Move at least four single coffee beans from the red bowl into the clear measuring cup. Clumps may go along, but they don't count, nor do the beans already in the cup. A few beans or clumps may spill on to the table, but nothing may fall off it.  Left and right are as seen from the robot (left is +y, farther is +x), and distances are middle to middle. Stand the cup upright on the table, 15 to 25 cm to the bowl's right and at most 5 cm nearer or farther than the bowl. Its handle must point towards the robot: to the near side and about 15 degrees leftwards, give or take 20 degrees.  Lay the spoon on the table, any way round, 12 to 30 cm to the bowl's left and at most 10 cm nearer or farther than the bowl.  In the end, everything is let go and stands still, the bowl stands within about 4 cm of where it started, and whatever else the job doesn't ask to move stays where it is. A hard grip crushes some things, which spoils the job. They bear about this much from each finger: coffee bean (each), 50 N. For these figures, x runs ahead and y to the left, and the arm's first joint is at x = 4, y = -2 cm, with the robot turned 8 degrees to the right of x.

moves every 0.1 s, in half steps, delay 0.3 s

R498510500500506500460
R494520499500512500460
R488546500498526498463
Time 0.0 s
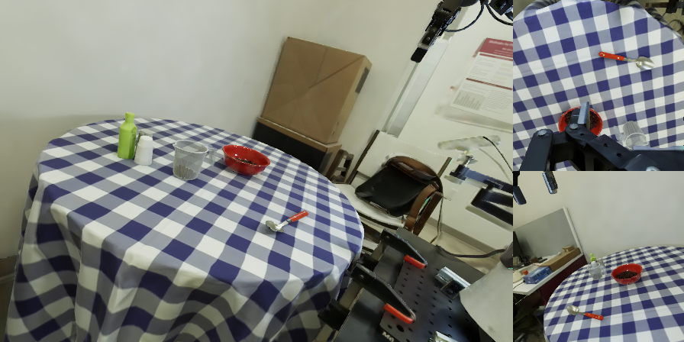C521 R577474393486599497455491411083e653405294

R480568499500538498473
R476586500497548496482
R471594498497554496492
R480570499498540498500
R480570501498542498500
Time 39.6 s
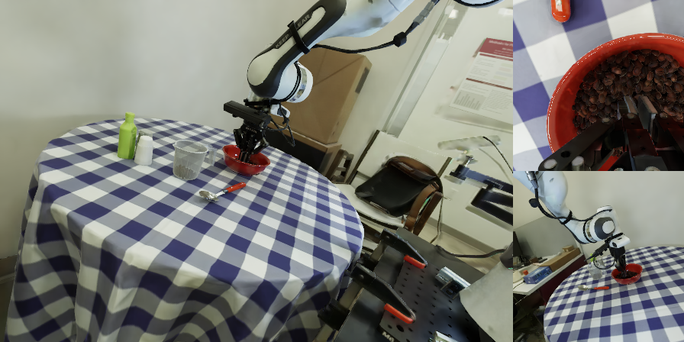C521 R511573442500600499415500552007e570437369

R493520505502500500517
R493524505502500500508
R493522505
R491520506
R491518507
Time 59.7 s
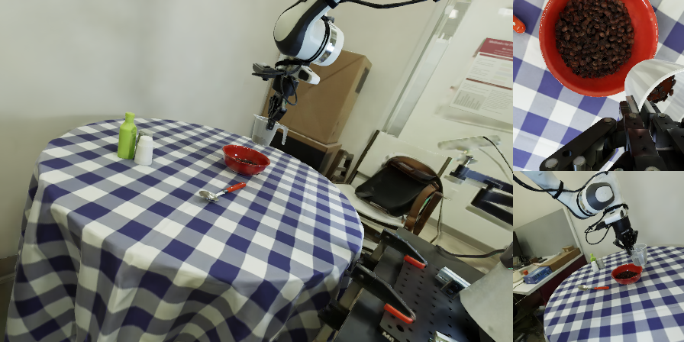C521 R524543455497600509479491597003e574421358

R514560579504540497497
R512566575503542495497
R509560567503538495497
R509560567503534495497
R508556562504530497497
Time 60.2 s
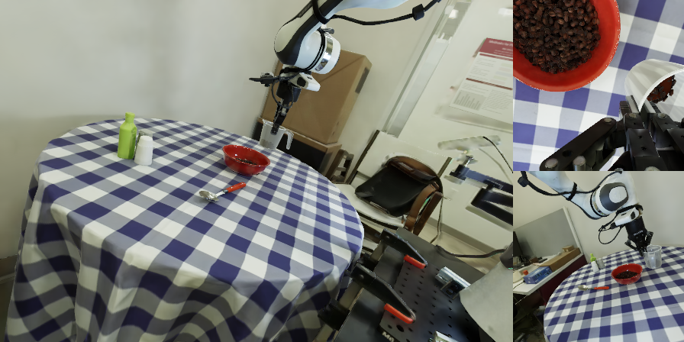C521 R529549466499600509503491600003e572429364

R505550558502528498497
R506546554502524498497
R503538546504518497497
R500536538504514497497
R499536533504512497497
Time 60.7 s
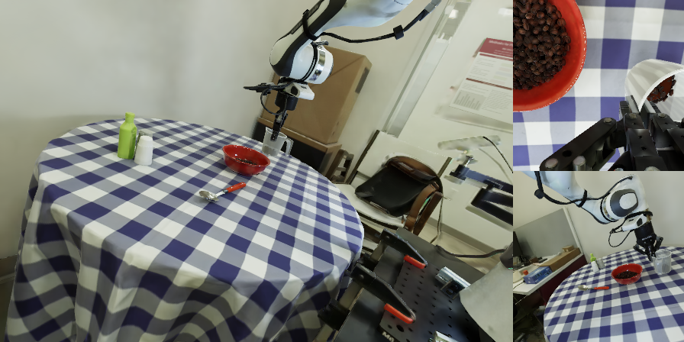C521 R532556473501600509522491597003e570437369

R499536531502512498497
R501538530502512498497
R500534528502510498497
R500532526504506497497
R499530522504506497497
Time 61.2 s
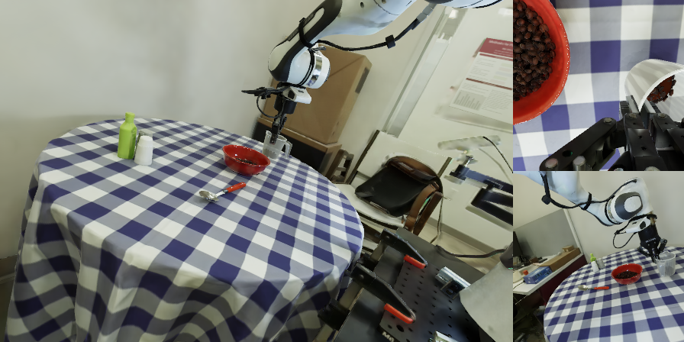C521 R533559476502600509528491596003e569441371

R497526521504504497497
R497524521
R497520523
R497520521
R497520521
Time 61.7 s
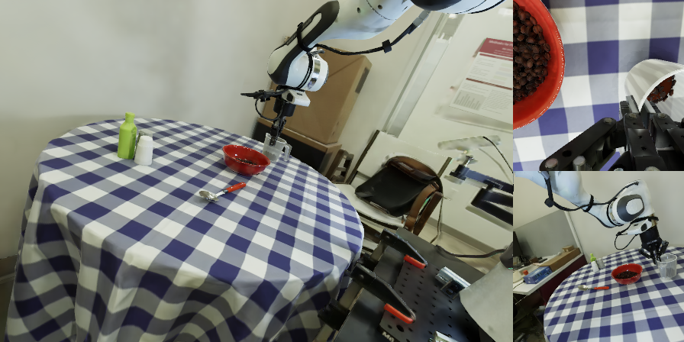C521 R533561477502600508529491595003e569443372

R499520520
R499520520
R501514516
R500508512
R501500506
R500496502
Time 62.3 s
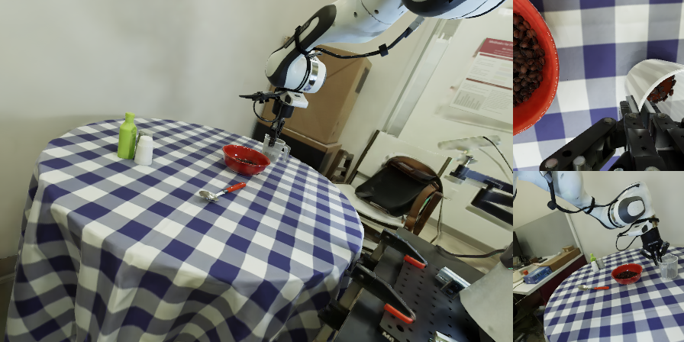C521 R533563479503600509531490595003e568446373

R500494500
R502496498
R502496498
R503498495
R503498495
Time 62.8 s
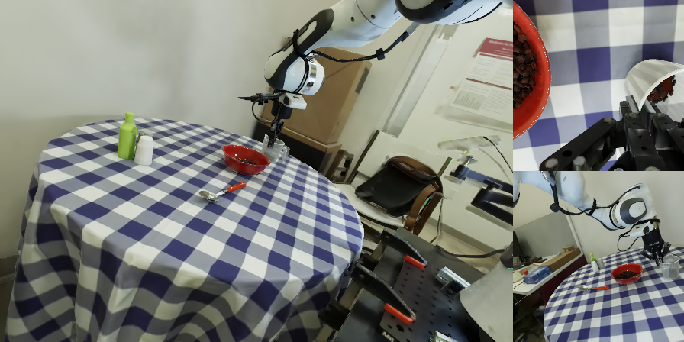C521 R533564480503599510531490594003e568448374

R503498495
R503498495
R503498495
R503498495500500500527
R503498495500500500527
R503498495498500500524
R501496494498500500515
R501496496498500500507
R501498496
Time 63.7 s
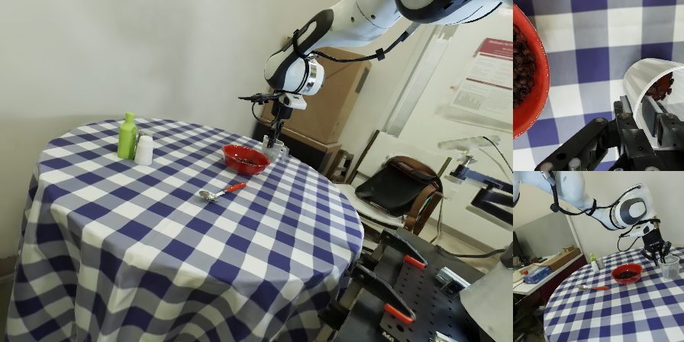C521 R533564481503599510531489594019e568447374

R499500496
R499500496
R497500496
R497500496
hold
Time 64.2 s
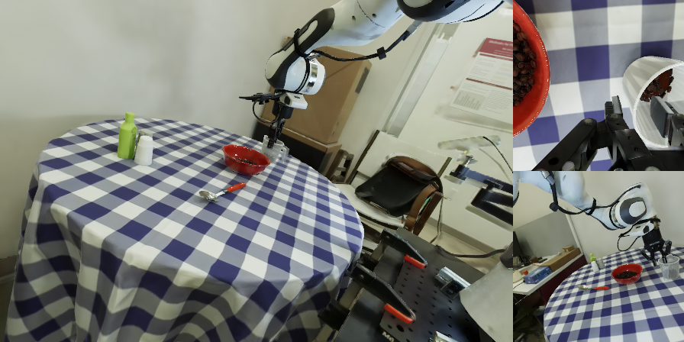C521 R533564480503599510531489594030e568447374

hold
R500488498
R500474498
R503442493
R506414487
R525394476
R541382465
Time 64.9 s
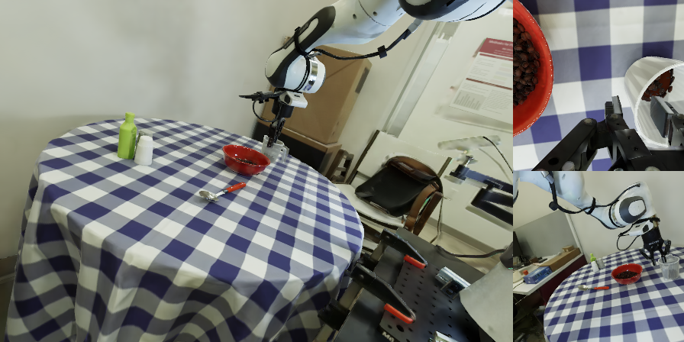C521 R533562480503599510531490595030e569445373

R546400460
R546424460
R532458469
R521484480
R513498490
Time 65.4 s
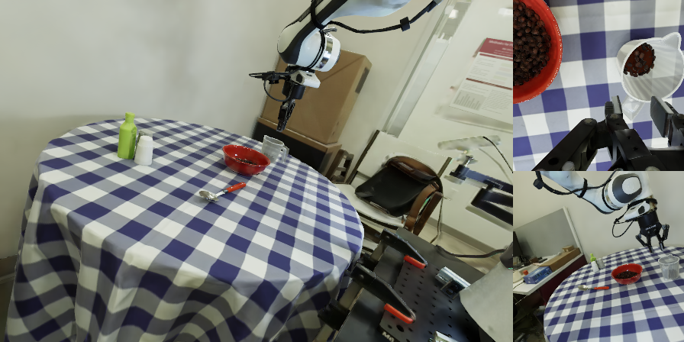C521 R536544477502599510532490594030e572433368

R508504499
R505502503
R503500506
R501498508
R499500508
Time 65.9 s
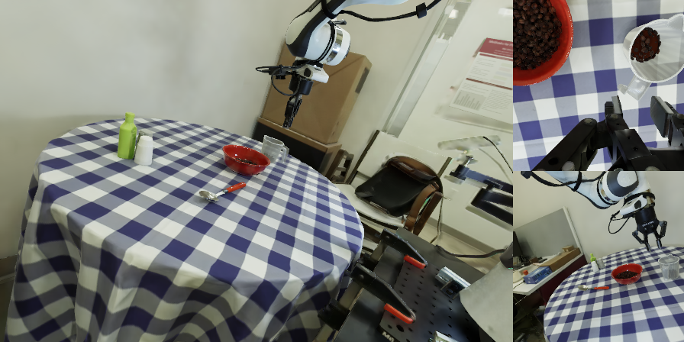C521 R540540473502600508532492594030e574428365

R499500506
R499502506
R499504504
R496504503
R496504503
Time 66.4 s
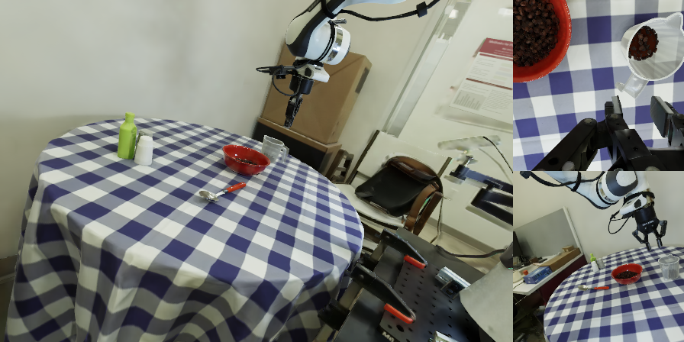C521 R540540474503600509531490595030e574427365

R496504503
R496504503
R496504503
R496504503
R496502503
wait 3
